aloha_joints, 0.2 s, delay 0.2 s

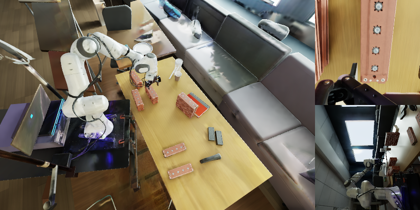R joints 98 40 -57 -124 46 137 77, 426 349 172, 2 -3 -100, 93 38 1, 89. Camera 379 -481 1173, 6 53 -84, 100 -10 1
[1.703, 0.695, -0.992, -2.162, 0.796, 2.387, 1.341, 1.00]

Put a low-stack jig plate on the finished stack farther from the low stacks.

[1.716, 0.665, -0.981, -2.173, 0.822, 2.381, 1.363, 1.00]
